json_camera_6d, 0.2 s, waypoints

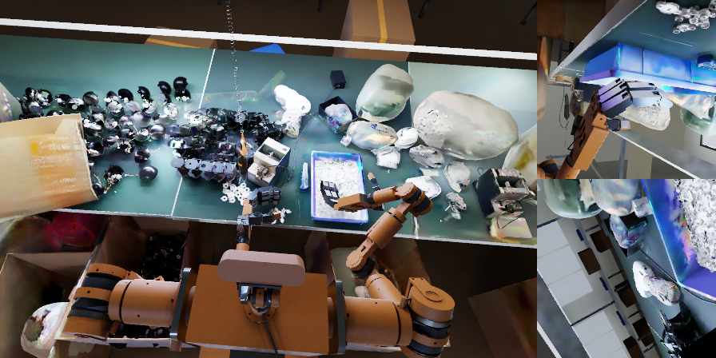R 392 -6 1303, 22 -93 30, 96 15 -25, 114, tips -130 -32 146, -227 -162 107, -204 -194 104, -175 -220 94. L 37 138 1239, 98 9 -20, 21 -11 97, 111, tips -132 43 140, -204 168 110, -179 197 109, -150 222 99. Camera 1269, 2 -52 -86
{"right": {"position": [0.392, -0.006, 1.303], "rotation": [-0.186, -0.339, -0.922, 0.957, 0.152, -0.249], "gripper": 0.114, "thumb": [-0.130, -0.032, 0.146], "index": [-0.227, -0.162, 0.107], "middle": [-0.204, -0.194, 0.104], "ring": [-0.175, -0.220, 0.094]}, "left": {"position": [0.037, 0.138, 1.239], "rotation": [-0.062, 0.991, 0.122, 0.210, -0.107, 0.972], "gripper": 0.111, "thumb": [-0.132, 0.043, 0.140], "index": [-0.204, 0.168, 0.110], "middle": [-0.179, 0.197, 0.109], "ring": [-0.150, 0.222, 0.099]}}

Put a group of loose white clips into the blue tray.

{"right": {"position": [0.402, 0.000, 1.312], "rotation": [-0.085, -0.354, -0.932, 0.963, 0.212, -0.168], "gripper": 0.114, "thumb": [-0.130, -0.032, 0.146], "index": [-0.226, -0.161, 0.106], "middle": [-0.204, -0.194, 0.104], "ring": [-0.175, -0.219, 0.094]}, "left": {"position": [0.045, 0.136, 1.239], "rotation": [-0.054, 0.991, 0.123, 0.205, -0.110, 0.973], "gripper": 0.111, "thumb": [-0.133, 0.043, 0.140], "index": [-0.205, 0.168, 0.109], "middle": [-0.178, 0.197, 0.108], "ring": [-0.151, 0.222, 0.099]}}
